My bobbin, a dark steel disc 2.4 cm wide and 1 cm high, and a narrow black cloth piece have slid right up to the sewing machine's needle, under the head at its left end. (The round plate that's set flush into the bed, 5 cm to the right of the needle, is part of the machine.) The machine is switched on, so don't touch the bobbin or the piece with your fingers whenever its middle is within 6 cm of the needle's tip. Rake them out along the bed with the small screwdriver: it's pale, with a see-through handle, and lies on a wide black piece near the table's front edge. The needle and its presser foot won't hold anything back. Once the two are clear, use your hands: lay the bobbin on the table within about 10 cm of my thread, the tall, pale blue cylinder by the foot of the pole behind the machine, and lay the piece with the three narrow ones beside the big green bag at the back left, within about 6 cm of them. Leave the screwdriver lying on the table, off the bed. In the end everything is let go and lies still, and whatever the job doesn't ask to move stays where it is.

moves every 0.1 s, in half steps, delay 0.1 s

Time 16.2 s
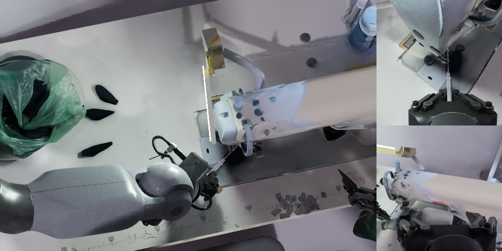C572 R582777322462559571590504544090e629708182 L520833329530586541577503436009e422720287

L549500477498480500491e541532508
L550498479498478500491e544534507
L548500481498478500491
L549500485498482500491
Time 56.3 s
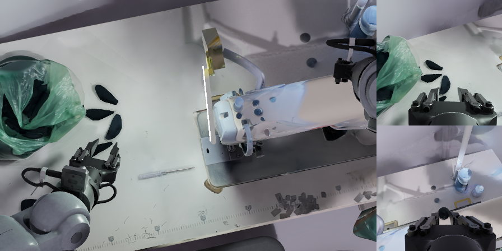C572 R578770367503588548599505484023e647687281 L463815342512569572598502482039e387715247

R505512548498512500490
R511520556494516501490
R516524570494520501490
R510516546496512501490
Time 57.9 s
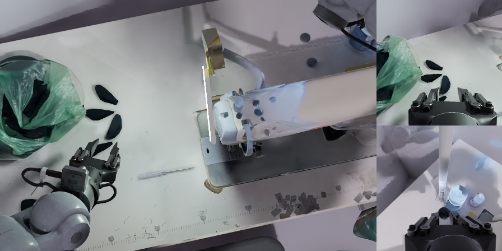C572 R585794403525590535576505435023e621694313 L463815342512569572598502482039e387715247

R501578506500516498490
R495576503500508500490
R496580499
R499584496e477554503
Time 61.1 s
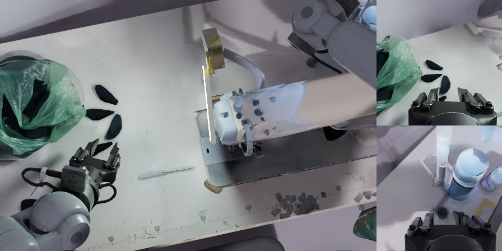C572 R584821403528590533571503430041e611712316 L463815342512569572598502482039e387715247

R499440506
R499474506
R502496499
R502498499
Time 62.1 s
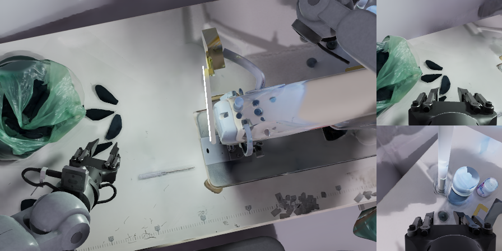C572 R584813404528590533571504430041e614708315 L463815342512569572598502482039e387715247

hold
hold
hold
hold
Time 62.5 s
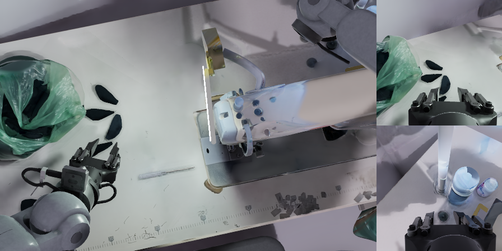C572 R584813404528590533571504430041e614708315 L463815342512569572598502482039e387715247

hold
hold
hold
hold
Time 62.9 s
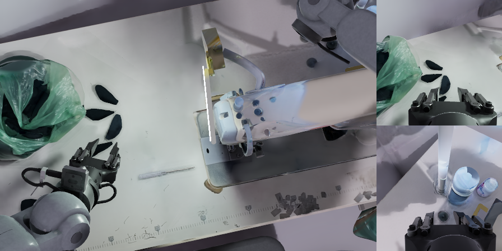C572 R584813404528590533571504430041e614708315 L463815342512569572598502482039e387715247

hold
hold
hold
hold
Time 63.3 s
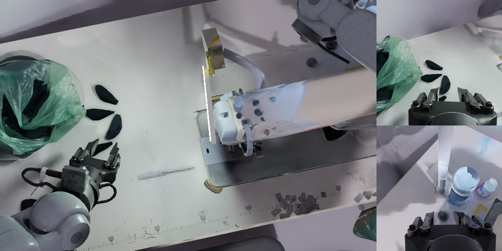C572 R584813404528590533571504430041e614708315 L463815342512569572598502482039e387715247

done
